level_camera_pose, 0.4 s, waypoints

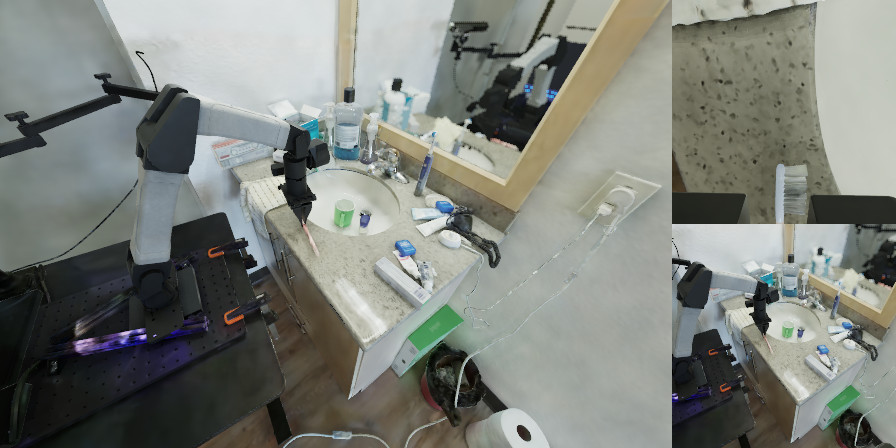R -91 489 505, -5 100 2, 91 4 42, 4. Camera 518, 1 70 72, 100 -1 0
R477622376495600502591504542004

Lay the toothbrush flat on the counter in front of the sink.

R478624376499600502591500541000
